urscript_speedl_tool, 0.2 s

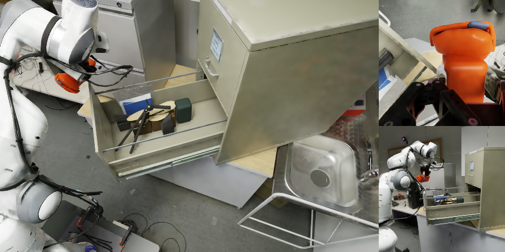R -421 581 611, -46 87 18, -78 -49 39, 57. Camera 1115, 1 83 56, 100 -2 0

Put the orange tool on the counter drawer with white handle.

speedl(in_tool([-0.020, 0.091, 0.102, 0.01, 0.06, -0.23]), a=5)
rq_move(205)
